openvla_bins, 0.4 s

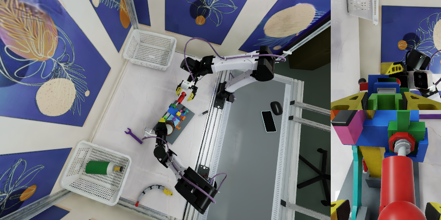R 110 -78 730, -43 87 26, -85 -48 21, 60. L -15 57 700, 8 -97 23, -4 -23 -97, 28. Camera 847, -1 -23 -97

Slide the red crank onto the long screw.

128 128 128 128 128 129 166 128 128 128 128 128 128 0
